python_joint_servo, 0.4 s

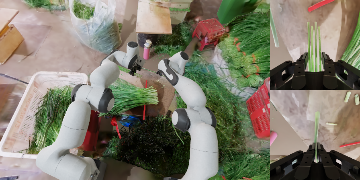R joints 6 70 14 -48 14 131 61, 816 -50 83, 16 44 -88, -96 28 -4, 4. L joints -9 58 -4 -62 5 123 47, 768 150 87, 4 0 -100, -96 27 -4, 32. Camera 12 -28 1130, 49 11 -86, 21 -98 -1
right.servo_j([0.106, 1.223, 0.244, -0.836, 0.251, 2.284, 1.071])
right.gripper.move(0.004)
left.servo_j([-0.154, 1.018, -0.077, -1.085, 0.091, 2.140, 0.815])
left.gripper.move(0.032)

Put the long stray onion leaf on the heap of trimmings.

right.servo_j([0.104, 1.221, 0.244, -0.839, 0.251, 2.284, 1.071])
right.gripper.move(0.000)
left.servo_j([-0.154, 1.013, -0.078, -1.093, 0.090, 2.140, 0.815])
left.gripper.move(0.031)
